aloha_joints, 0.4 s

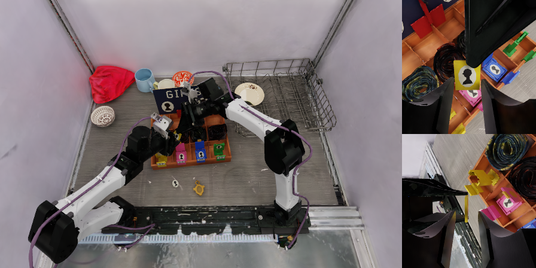R joints 36 114 96 -31 -44 22, 304 85 191, -4 84 -54, 50 -45 -74, 29. L joints -32 57 31 4 8 0, 273 115 173, 71 -58 -39, -61 -79 5, 33. Camera -167 -5 978, 50 1 -87, -1 -100 -2
[-0.554, 0.998, 0.534, 0.068, 0.135, 0.004, 0.40, 0.632, 1.994, 1.675, -0.549, -0.765, 0.384, 0.34]

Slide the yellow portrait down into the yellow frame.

[-0.554, 0.998, 0.534, 0.068, 0.135, 0.004, 0.00, 0.655, 2.017, 1.682, -0.505, -0.749, 0.410, 0.34]
